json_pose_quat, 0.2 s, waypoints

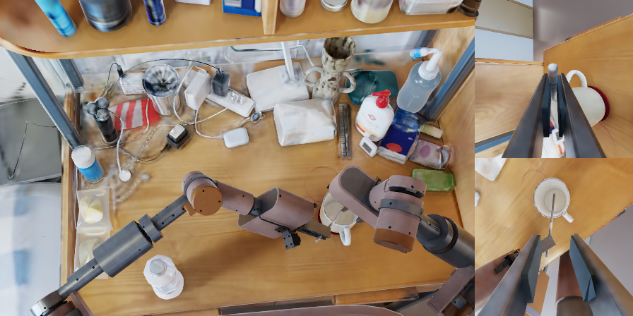R 323 -204 243, 16 5 -99, -66 -74 -14, 27. L 314 -157 141, -25 -84 -48, -3 50 -86, 5. Camera 37 39 1306, 36 -3 -93, -9 -100 0
{"right": {"position": [0.323, -0.204, 0.243], "rotation": [0.051, -0.929, 0.359, -0.068], "gripper": 0.027}, "left": {"position": [0.314, -0.157, 0.141], "rotation": [0.118, -0.052, -0.859, 0.495], "gripper": 0.005}}

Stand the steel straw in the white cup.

{"right": {"gripper": 0.026}, "left": {"position": [0.316, -0.158, 0.140], "rotation": [0.122, -0.049, -0.859, 0.495], "gripper": 0.036}}
